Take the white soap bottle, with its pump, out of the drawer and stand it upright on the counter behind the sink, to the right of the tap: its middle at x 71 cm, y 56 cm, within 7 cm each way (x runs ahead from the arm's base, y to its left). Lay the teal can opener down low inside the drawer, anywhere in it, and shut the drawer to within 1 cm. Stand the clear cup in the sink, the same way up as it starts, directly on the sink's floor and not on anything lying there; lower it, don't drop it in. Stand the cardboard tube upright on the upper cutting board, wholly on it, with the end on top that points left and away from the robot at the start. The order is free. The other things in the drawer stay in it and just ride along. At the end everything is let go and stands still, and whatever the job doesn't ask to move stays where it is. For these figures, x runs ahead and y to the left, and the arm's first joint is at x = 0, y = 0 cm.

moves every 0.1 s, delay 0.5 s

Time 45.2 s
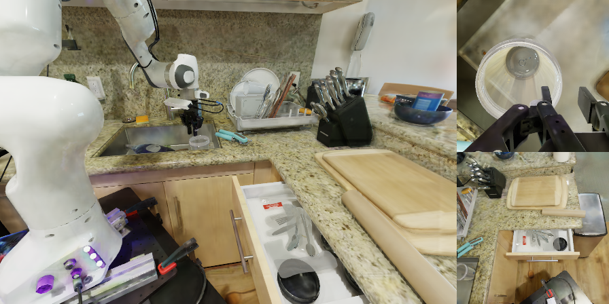C527 R459582472498600499416499554036e427456376

R533489490497472493508
R533488492498472493500
R533488493498472493507
R533488494498472493500
R533487496499472493507
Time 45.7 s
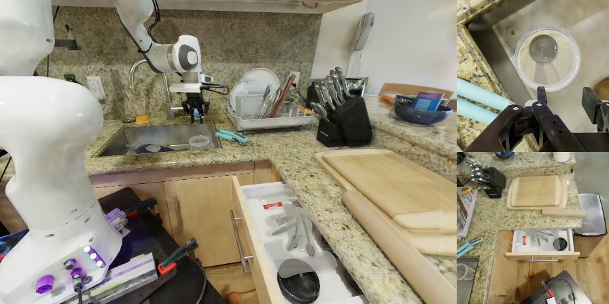C527 R468572469505600496403505525048e428452371

R533487497500471493500
R532487498500471493507
R531488498500471493500
R530488497500471493507
R530489497501471493500
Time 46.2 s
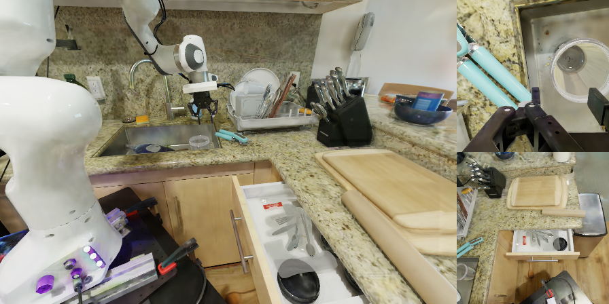C527 R479571465512599494401511490056e430452370

R530491496501471493508
R528492495501472493500
R520492496501479494500
R513496497502485496500
R508499500502490497500
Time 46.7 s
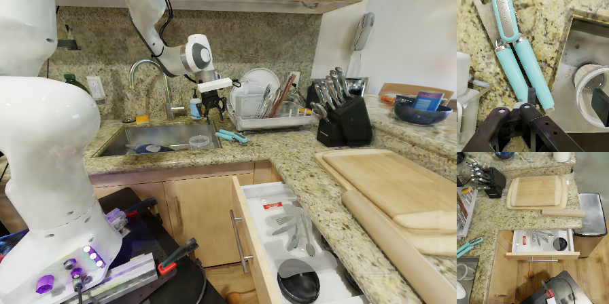C527 R491570464519598496412515455067e433452370

R507502501503492497500
R507502502503494497500
R507502502503495497500
R507501502503495497500
R507501502503495497500
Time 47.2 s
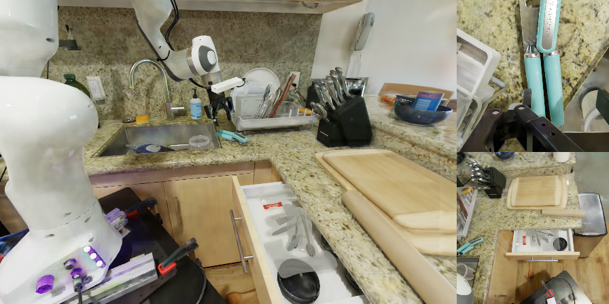C527 R498571462523597498425517435071e435452369

R507500502503495497500
R506498502503496497500
R504495503504497497500
R503493503504497497500
R502491503504497497500
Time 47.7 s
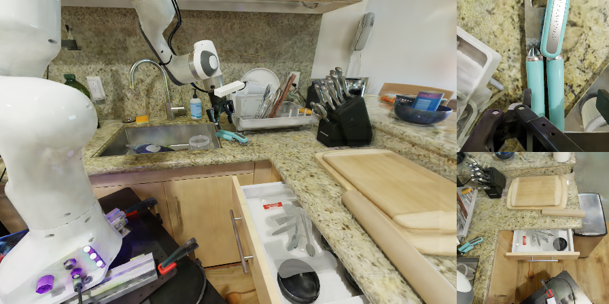C527 R500575462524597499429517432071e436453371

R502491502504497497500
R502491502503498497500
R500492500503499498500
R499492498
R498493497
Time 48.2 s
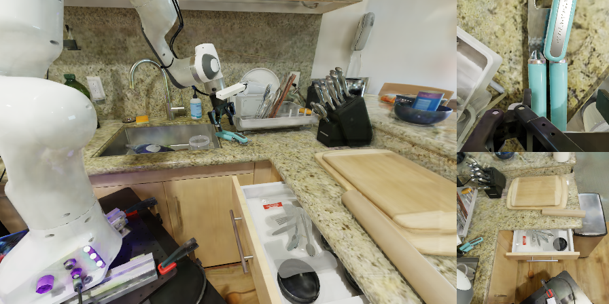C527 R501577462524597499430517431071e437454371

R498494497
R498497498
hold
hold
R500502501
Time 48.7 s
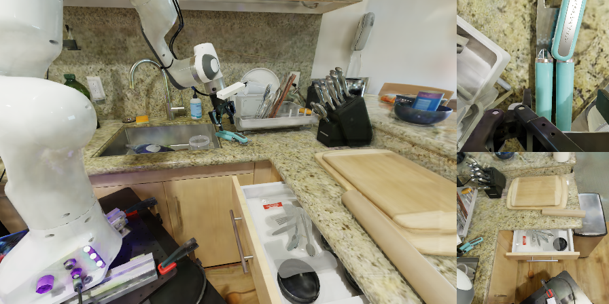C527 R502576463527596503432521429071e437453371

R501501501
R501501501
R501501501
R501501501
R501501501
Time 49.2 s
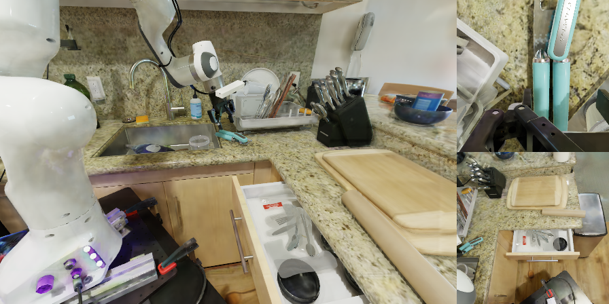C527 R501574462527596503432521430071e437452369

R501501501
R501501501
R504510502
R507518502
R509527502500499500500
R511532503
R511531503
R510528504
R508521505
R507515507
R506510508
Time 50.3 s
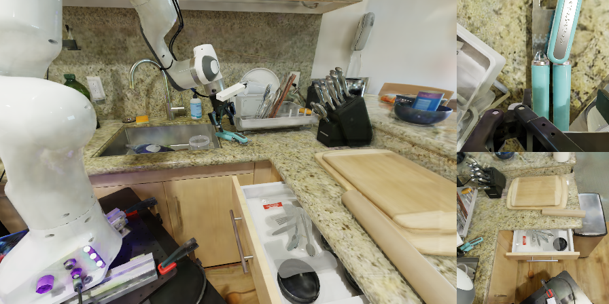C527 R503579462527596503431521430071e438454371

R506507508
R505506507
R505505506
R504504506499499500460
R504503506500499500460
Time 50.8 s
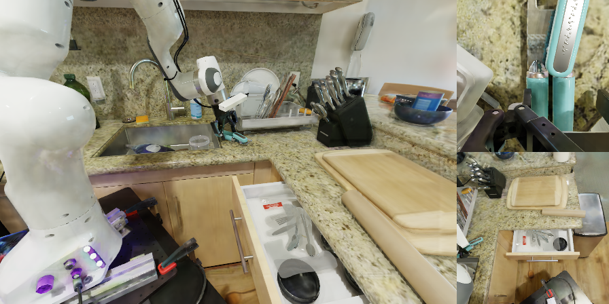C527 R505587461527596503431521430071e440457375

R504503506500499500460
R503504504499499500460
R502505503499499501460
R502505502499499501460
R501505501499499501460
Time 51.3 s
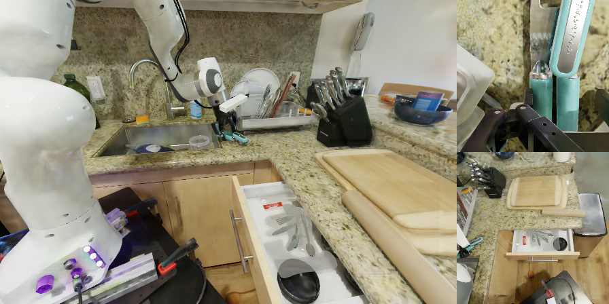C527 R505588462527596503432522430059e440458376

R500505499
R499505498
R499505498
R498505498
R496492495
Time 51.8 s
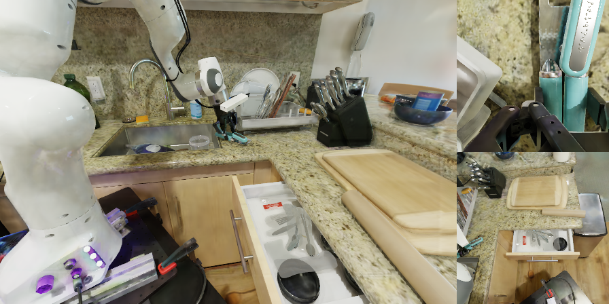C527 R506588463527596504432522430050e441459376

R493479493
R491470491
R490460490
R491461491
R492466492
R493474491
R493481491
R493484491
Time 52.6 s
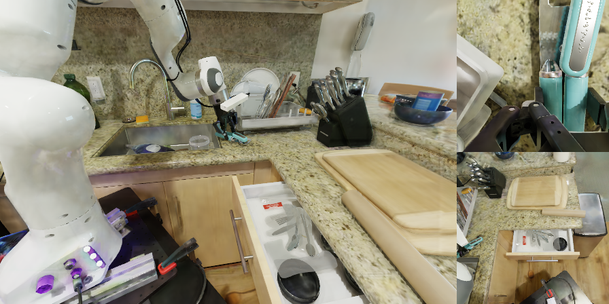C527 R506586463527596503432521430050e440458375

R493485491
R493485492
R494487494
R495491496
R497496498
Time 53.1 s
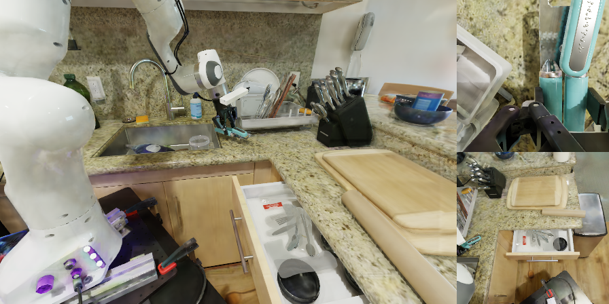C527 R505581463527596503432521430050e439456373

hold
R501503501
R502503502
R503502503
R503502503
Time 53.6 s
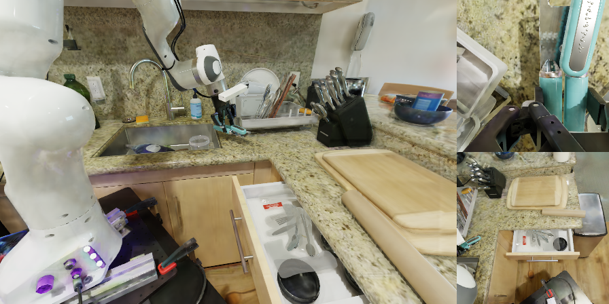C527 R503577460526597503432521430050e438453370

R503502503
R503502503
R503502503
R503502503
R503502503
R502501504
R502500504
R501500503
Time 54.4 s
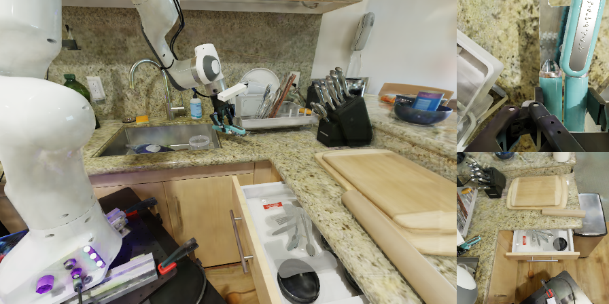C527 R503577460526597503432520429050e438453369

R501500502
hold
hold
hold
hold
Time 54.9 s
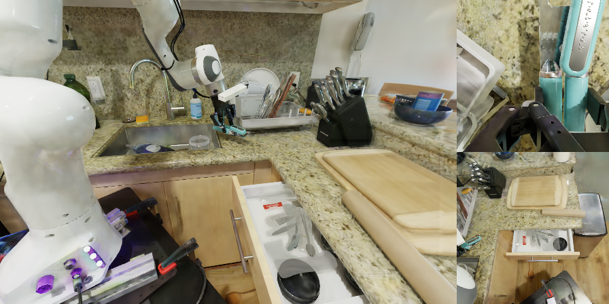C527 R504577461526596503432520429050e438453370

R505500488500503500490
R510501476500507500490
R515502464500510500490
R516502454500513500490
R513500453501512500490
R511497451501512500490
R510495449502513501490
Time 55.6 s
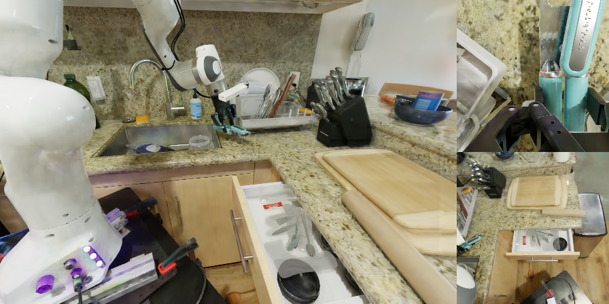C527 R505578459527596502431521431050e439453370

R509494451502512500490
R509495449502512500490
R509495448501512500490
R508496451501512500490
R509496451501512500490
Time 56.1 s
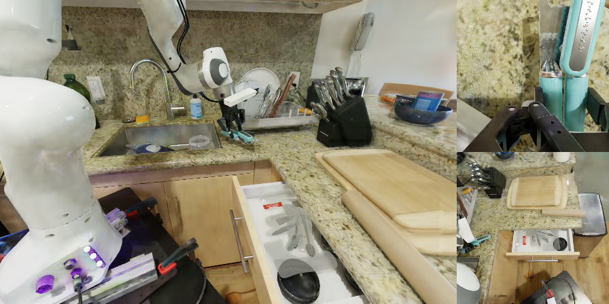C527 R514580446527596497422520441050e440452367

R509496450502512500490
R508496452502511500490
R509496451501512500490
R509496450501512500490
R507496454501512500490
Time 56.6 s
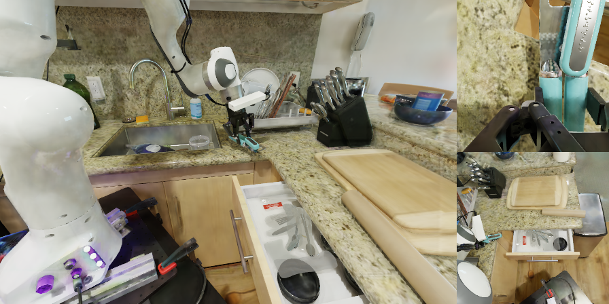C527 R521580430526596493413520454050e441449362

R507498453501511500490
R507499452502511500490
R506500454502510500490
R505501452502509500490
R504502452501508500490
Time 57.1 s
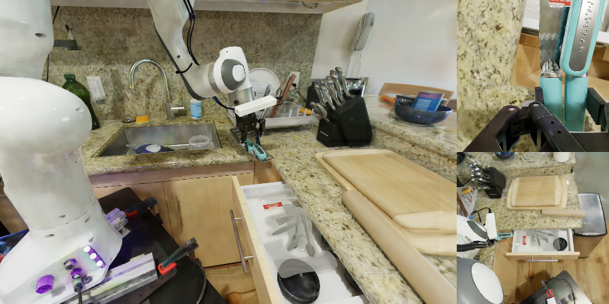C527 R529581414525596489408520468050e443448358

R502502455501507500490
R501504454501506500490
R501506453502505500490
R499506455502504500490
R498508454502503500490
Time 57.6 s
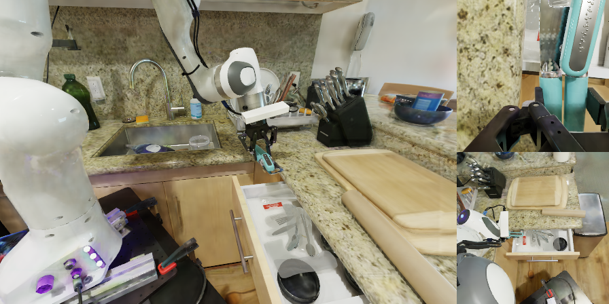C527 R535582398523596486404520479050e445447354

R498509454
R497509457
R497512456
R497516456
R497517458
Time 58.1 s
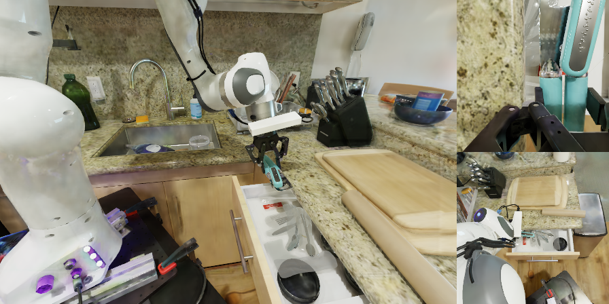C527 R540586382523596484403521488050e447446351

R497527465
R496537472
R495540480
R494544489
R493543496
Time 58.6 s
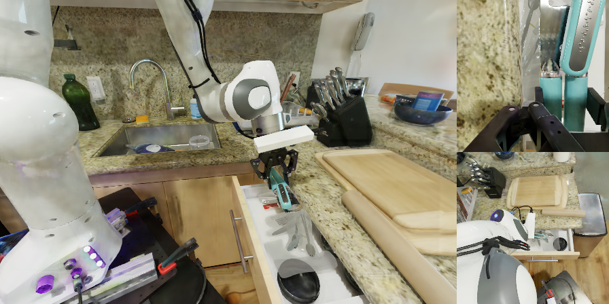C527 R542590366523596485403521489050e451447349

R494539500
R496533502
R498525502
R499520502
R499517502
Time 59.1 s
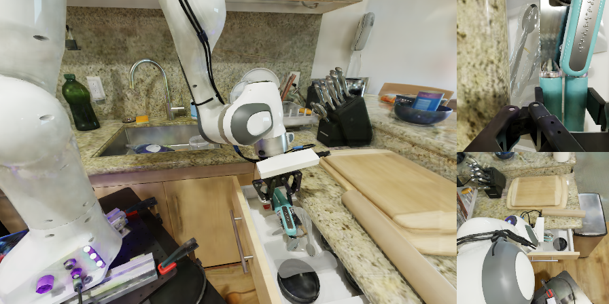C527 R542602358523596485403522488050e458452352

R498515501
R498514501
R497512501
R497512502
R497512502
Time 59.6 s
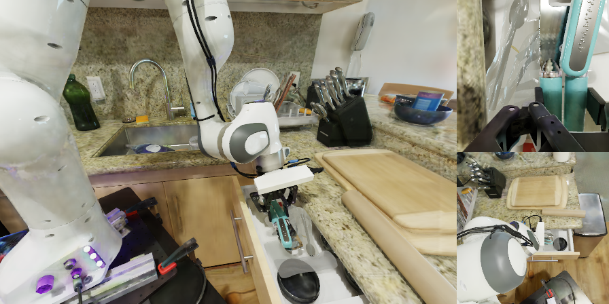C527 R542611358523596484403521487050e464458357

R496511502
R496509502
R496507502
R496505502
R496503502
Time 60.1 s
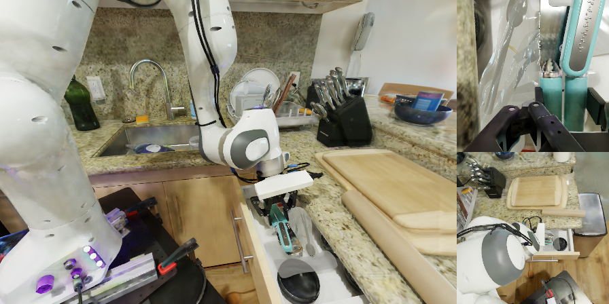C527 R542615358523596484403521486050e466461359

R496503502
R495503501
R496502501
R496502500
R495501500
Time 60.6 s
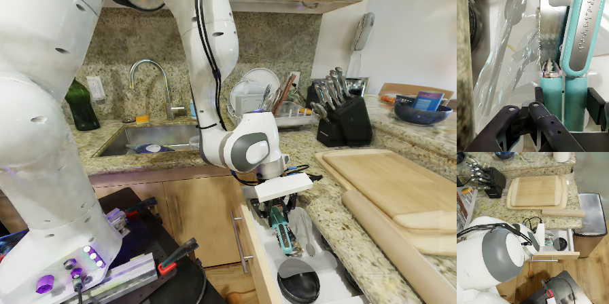C527 R542617358523596484403521486050e467462360

R495501500
R496500500
R496500500
R496500500
R496500499
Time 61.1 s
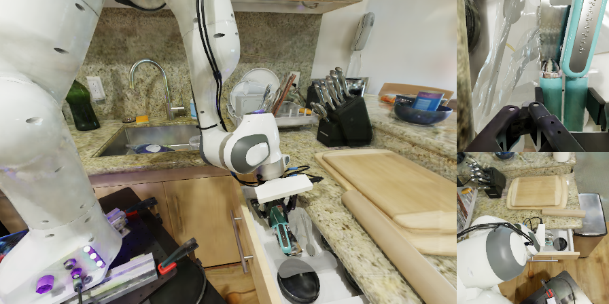C527 R542617358523596486403521488050e468462359

R496500499
R496500499
R496499499499500501514
R496499499499500500513
R497499499499500500513
R499498500499500500507
R500487503
R499476504
R491466503
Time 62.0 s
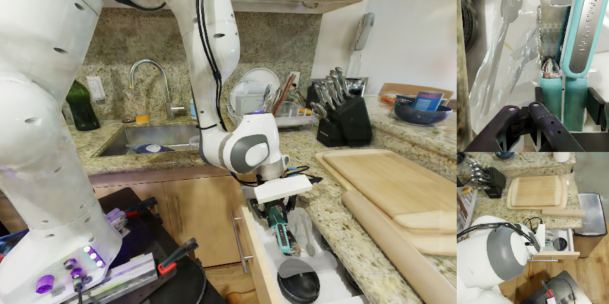C527 R541617358522596486403521488055e468462359

R483458502500502500500
R478457498501509501494
R476459494502517502494
R479463490503524502489
R483467489503528502494
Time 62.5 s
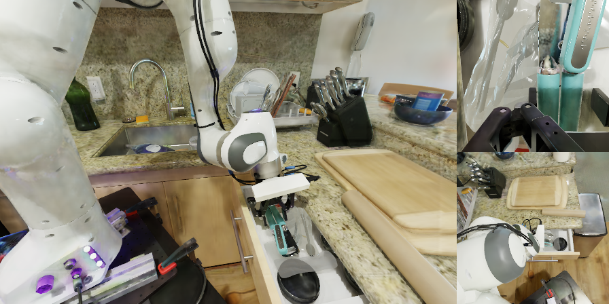C527 R540615359522596486403521487062e465459358

R486470488503529502489
R487472489503530502495
R486478489504530502489
R484482490504530502494
R481489489503530502488
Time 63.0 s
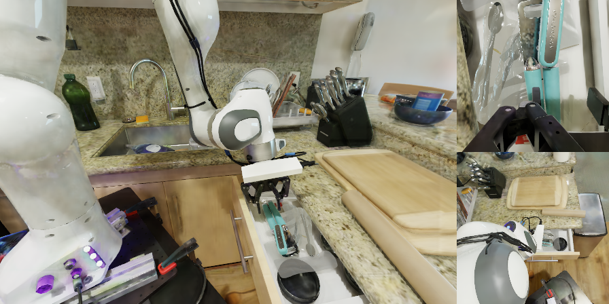C527 R532602357517597484402518505049e454450352

R478493489503531502492
R477496490503531502488
R477498490503531502494
R477498490503531502489
R478498490503531502494
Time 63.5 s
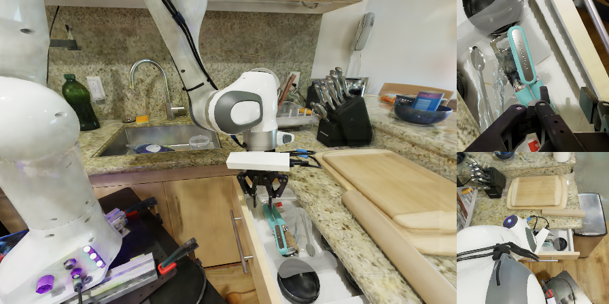C527 R526595353507598483409513539037e448444344

R478497490503530502489
R478497490502530502494
R478497490502531502489
R478497490503531502494
R479499490503531502489
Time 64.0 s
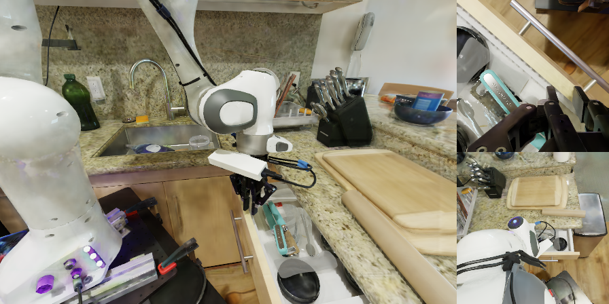C527 R516596349497599486429508570019e445442340

R479501489503531502494
R485515491502524501494
R492525492501517500500
R500531492500510499500
R506531490497505498500
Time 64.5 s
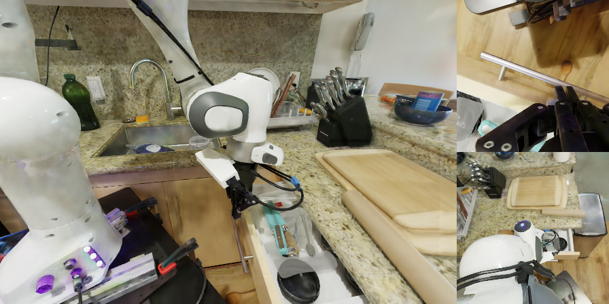C527 R506597346489599492458503591006e443441336

R509530487495502498500
R512528487495501498500
R514524489496500498500
R516520490496500498500
R517518491497500498500
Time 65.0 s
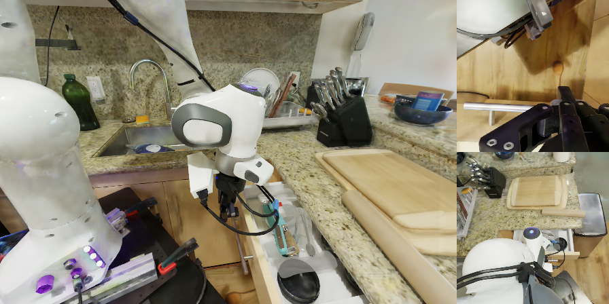C527 R498603346485599501479496598000e444442337

R517516492497500498500
R516516493497500498500
R516516493497500498500
R516515493498500498500
R516512493
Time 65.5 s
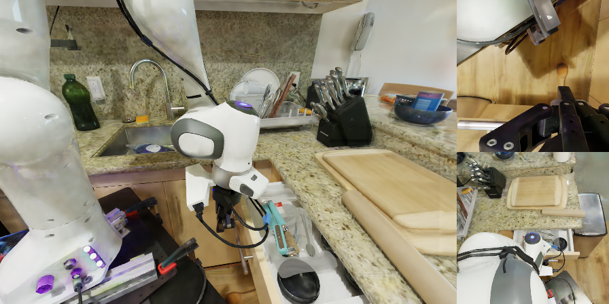C527 R497610345485599499479498598000e450446345

R516509493
R516507494498501498500
R515506494498501498500
R515506495498500498500
R512506495
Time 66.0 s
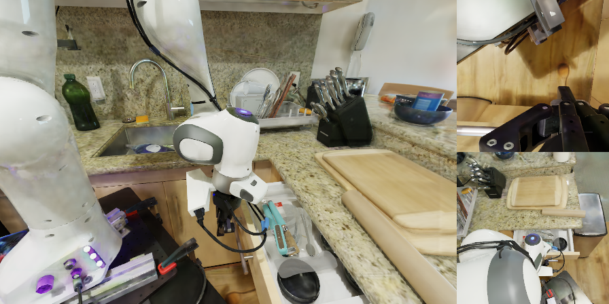C527 R497613345485599499479498598000e453448348

R508505496
R504503498
hold
hold
R499498501
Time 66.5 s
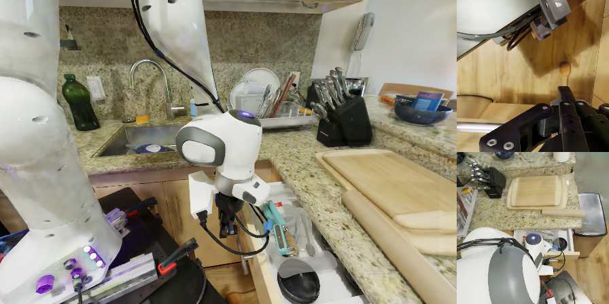C527 R500614344486599498479499598000e455449349

R499498501
R499498501
R499498501
R499498501
R499498501
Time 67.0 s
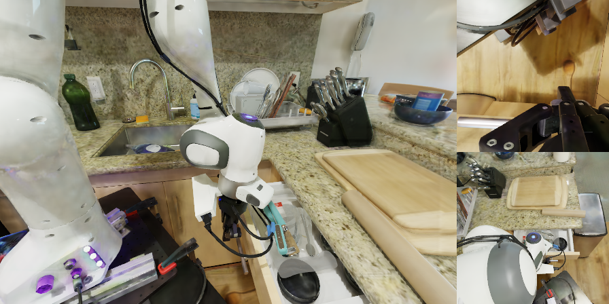C527 R501616343487599497479500598000e457450350

R499498501
R499498501
R506498502
R514498503
R521498504
R525499504500501499500
R533501503501501496500
R545502503501501492500
R544503503501500491500
R552504504501500488500
R556505506501500486500
R555506506501500486500
R558507506502500486500
